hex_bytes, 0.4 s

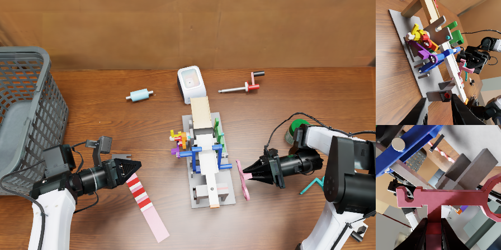R 166 734 238, -96 23 -14, 26 63 -74, 14. L -152 670 242, 79 40 46, 55 -80 -24, 24. Camera 866, -1 88 48, 100 1 0

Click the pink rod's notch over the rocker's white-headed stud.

8A771885892A7DC9BEFFF800800800800800800C10
